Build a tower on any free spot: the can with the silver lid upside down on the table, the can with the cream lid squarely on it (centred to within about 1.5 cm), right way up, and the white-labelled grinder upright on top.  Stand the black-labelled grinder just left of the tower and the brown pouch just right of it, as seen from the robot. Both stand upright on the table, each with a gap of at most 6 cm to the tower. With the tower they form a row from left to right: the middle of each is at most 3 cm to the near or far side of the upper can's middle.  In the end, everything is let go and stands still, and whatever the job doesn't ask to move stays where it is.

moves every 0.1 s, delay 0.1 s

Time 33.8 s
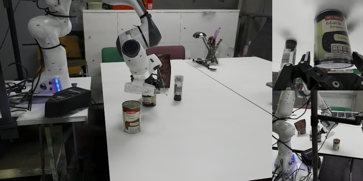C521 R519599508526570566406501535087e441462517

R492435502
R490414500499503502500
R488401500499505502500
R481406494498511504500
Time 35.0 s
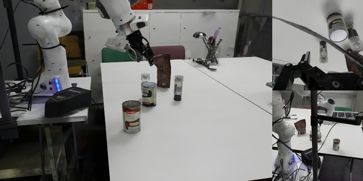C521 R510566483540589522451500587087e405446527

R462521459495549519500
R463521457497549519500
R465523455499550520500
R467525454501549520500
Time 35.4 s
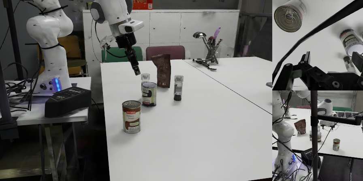C521 R498573468524597500504499600087e406446527

R471526453503549520500
R476524458505543518500
R480521463506538516500
R484516471505530513500
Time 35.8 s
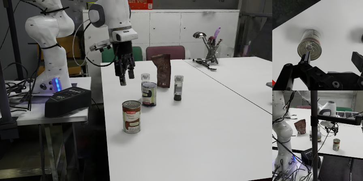C521 R492579457510599497541498591087e412448522

R486512477504524511500
R489506486503515508500
R491502492502509506500
R492498497501505505500
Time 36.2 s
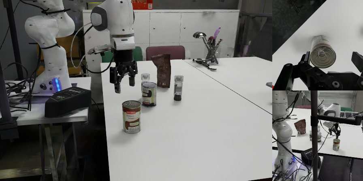C521 R490583451504600500556498583087e417450518

R492497499501504504500
R492496500500503504500
R491496500500503504500
R493496500500502503500
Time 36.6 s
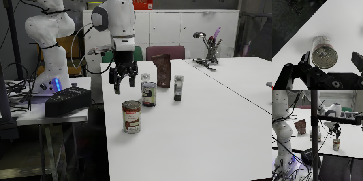C521 R489583451501600500558499581087e418450517

R495496501
R498497502
R499497503
R500497503
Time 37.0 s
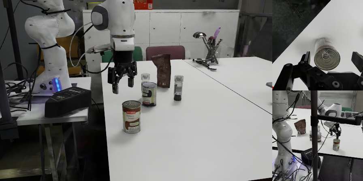C521 R489583451500600500559500581087e418450517

R499498502
R499498501
R498499501
R498500501
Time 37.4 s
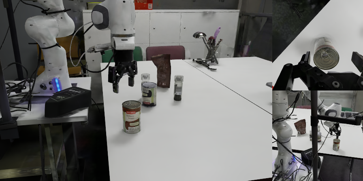C521 R489582451500600500559500581087e418450517

R498501501
R498501501
R498501501
R499501501
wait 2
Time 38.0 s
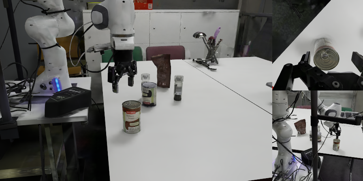C521 R488582451500600500559500581087e418450517

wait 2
R503509497
R505517495
R507528493
R509538491
R512544489
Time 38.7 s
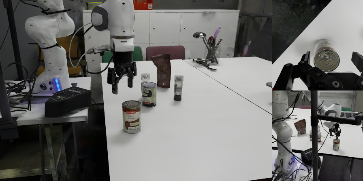C521 R488587451499600500559501581087e420452516

R516545487
R523540484
R529534481
R529527483
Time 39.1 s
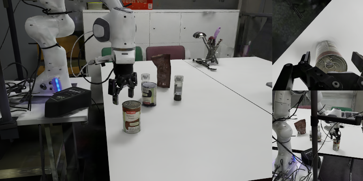C521 R490596448498600500559501580087e427455511

R525523486
R520518490
R516514493
R514510494
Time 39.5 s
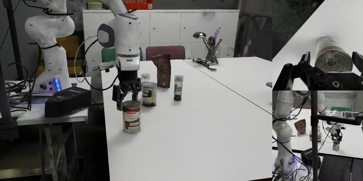C521 R492599446498600500559502581087e430458509

R513509495
R513508496
R512509496
R510508496
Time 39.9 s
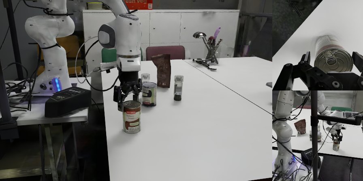C521 R494600446499600500559500581087e432459508

R507507496
R503504497
R501501498
hold
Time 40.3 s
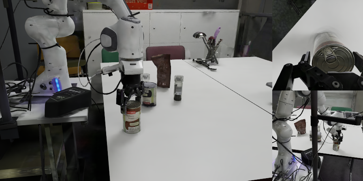C521 R496602445500600500558500581087e433460507

R499497500
R499498501
R499498502
R499498502
R499498502
R498498502
R498498502
R498498502
R498498502
R498498502
R498498502
R498499502
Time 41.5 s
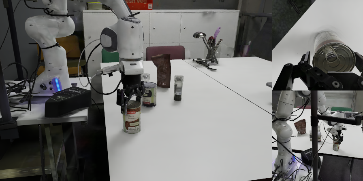C521 R496601445500600500558500581087e433460507

R498499502
R498500502
hold
hold
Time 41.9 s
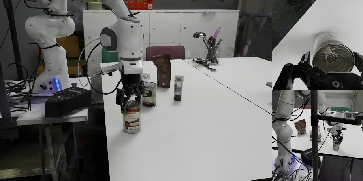C521 R496601445500600500558500581087e433460507

hold
hold
hold
R500500500500500500460
R500500500500500500460
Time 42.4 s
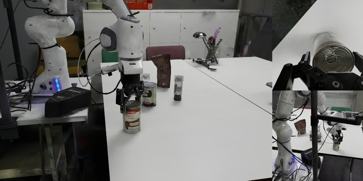C521 R496601445500600500558500581084e433460507

R500500500500500500460
R500500499500500500460
R500500499500500500460
R500500499500500500460
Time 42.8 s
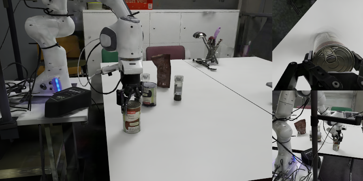C521 R496601445500600500558500581077e432459508

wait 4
R500491499
R500483499
R502463503
R503445507
R508427523500497501490
R512418538499496501490
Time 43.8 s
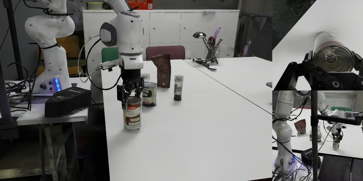C521 R498590448501600502556498583077e427455513

R517423557499494501490
R520434571498493501490
R521451582498492501490
R521463586498492501490
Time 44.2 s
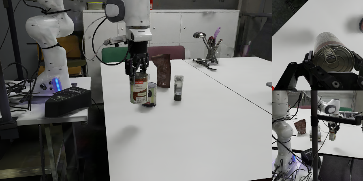C521 R506572469501600502548498588077e418449522

R521472586498492501490
R522477584498492501490
R520482574498492501490
R518487564498493501490
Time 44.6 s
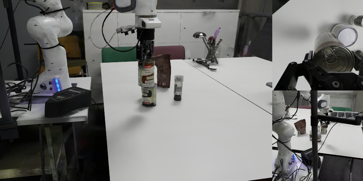C521 R514567496501600502538498592077e413447529

R512497543498496501490
R508505526
R504511510
R504515501
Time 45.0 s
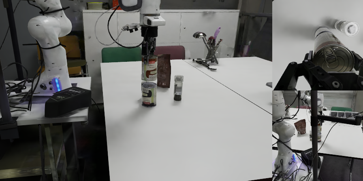C521 R515568506499600502534498594077e414447531

R506515497497502499490
R508513497497502499490
R509509497497502499490
R509506497497502499490
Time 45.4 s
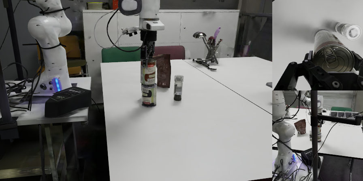C521 R514572506498600502534498594077e415448531

R509504497497502498490
R509503497498502498490
R509503498498502498490
R509503498498502499490
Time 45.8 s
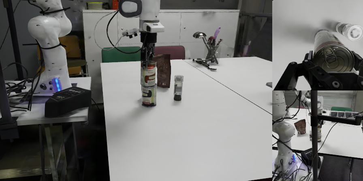C521 R514574506498600502535498594077e416448530

R509503498498502499490
R509503498498502498490
R509503498498502499490
R509503498498502499490
R509503498498502499490
R509503498498502499490
R508503498
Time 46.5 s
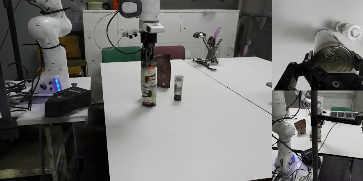C521 R515574505499600502535499593077e416448530

R507503499
R505503499
R504503499
R502503499
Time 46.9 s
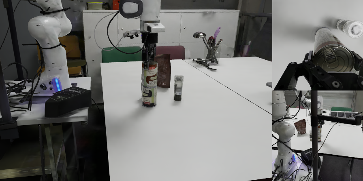C521 R517574505500600500536500593077e417448530

R500503500
R499503500
R498503500
R498503500
R499502500500500500514
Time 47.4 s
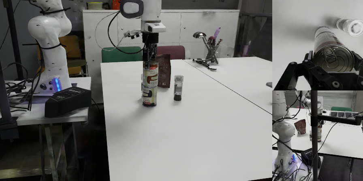C521 R517574505500600500536500593077e418448530

R500501500500500500511
R500501500500500500511
R500499500500500500505
R497486501
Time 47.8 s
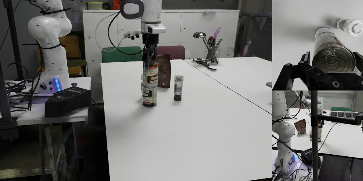C521 R517576505500600500536500593088e418449530

R494473502
R494462503
R491453506
R495452521500503501500
